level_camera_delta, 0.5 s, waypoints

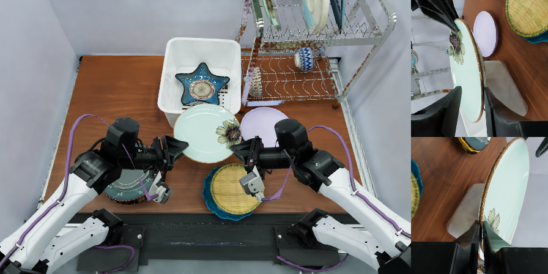R 85 743 360, -87 46 15, -39 -86 33, 5. L -59 717 347, 88 45 14, -39 87 -29, 31. Camera 971, 1 88 48, 100 -1 0

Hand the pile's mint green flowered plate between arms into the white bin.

R498494502502500501495 L481498486496498503499
